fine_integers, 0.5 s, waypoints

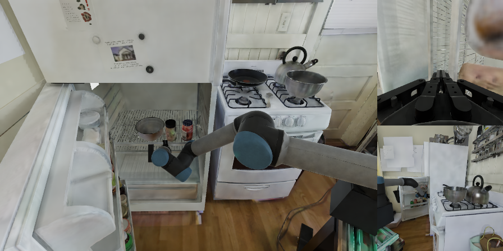R 873 106 -216, 46 -66 -60, 34 -49 80, 1. Camera 316 696 553, 45 -67 -59, -83 -56 0
87263,10552,-21619,21322,6668,3375,139

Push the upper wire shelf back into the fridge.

89091,8151,-21554,21344,6681,3397,86
